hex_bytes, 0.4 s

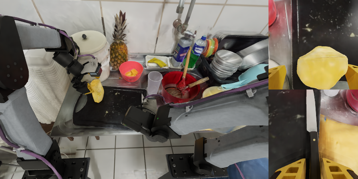R 74 503 266, 0 77 64, 100 -1 2, 19. L -169 430 407, 57 82 -1, -11 7 -99, 82. Camera 532, 3 75 66, 100 -4 0

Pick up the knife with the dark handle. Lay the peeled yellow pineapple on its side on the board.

7F37F77FC800800800CED8107E47F081C7F78174A1
